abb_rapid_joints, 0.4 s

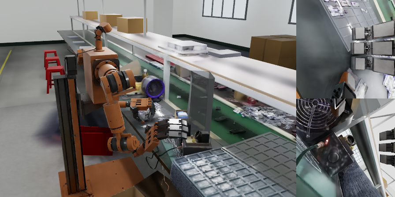R joints 101 -81 -141 -57 -114 130 150, 328 -435 143, 94 -1 -33, 0 100 -2, 114, tips -129 -30 147, -226 -162 111, -204 -195 108, -176 -221 95. L joints -90 -77 -17 91 -82 50 -95, 326 47 8, -4 9 -100, 92 40 0, 21, tips -131 66 123, -118 90 117, -94 116 117, -71 141 109. Camera -330 -1656 860, 35 87 -34, 93 -37 0
T_ROB_R: MoveAbsJ [100.5,-80.6,-140.7,-57.0,-114.4,129.6,150.0], vmax, fine, tool0;
T_ROB_R: g_MoveTo 114.0;
T_ROB_R: Set_thumb [-128.8,-29.9,147.3];
T_ROB_R: Set_index [-226.5,-162.4,111.2];
T_ROB_R: Set_middle [-204.3,-195.3,107.6];
T_ROB_R: Set_ring [-176.5,-221.2,94.9];
T_ROB_L: MoveAbsJ [-90.1,-76.9,-17.4,90.7,-81.9,50.4,-94.7], vmax, fine, tool0;
T_ROB_L: g_MoveTo 21.3;
T_ROB_L: Set_thumb [-131.1,66.0,123.3];
T_ROB_L: Set_index [-117.8,89.9,117.1];
T_ROB_L: Set_middle [-93.8,115.6,117.3];
T_ROB_L: Set_ring [-71.1,140.9,108.6];

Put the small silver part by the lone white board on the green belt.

T_ROB_R: Set_thumb [-128.9,-29.9,147.3];
T_ROB_R: Set_index [-225.6,-161.9,112.0];
T_ROB_R: Set_middle [-203.9,-195.0,107.9];
T_ROB_R: Set_ring [-176.2,-221.0,95.2];
T_ROB_L: MoveAbsJ [-90.1,-77.2,-17.4,90.6,-82.5,50.1,-93.9], vmax, fine, tool0;
T_ROB_L: g_MoveTo 14.3;
T_ROB_L: Set_thumb [-131.3,67.7,121.5];
T_ROB_L: Set_index [-114.2,85.8,113.7];
T_ROB_L: Set_middle [-88.2,109.6,114.9];
T_ROB_L: Set_ring [-65.5,134.3,105.2];
